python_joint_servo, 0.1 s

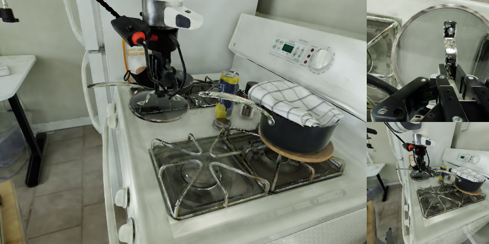R joints -14 -3 22 -126 4 123 17, 513 84 120, -1 4 -100, 19 98 4, 16. Camera 229 -367 366, 54 65 -54, 79 -61 5
arm.servo_j([-0.251, -0.058, 0.392, -2.205, 0.078, 2.155, 0.295])
arm.gripper.move(0.016)

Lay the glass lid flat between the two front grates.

arm.servo_j([-0.246, -0.040, 0.393, -2.265, 0.036, 2.257, 0.194])
arm.gripper.move(0.000)
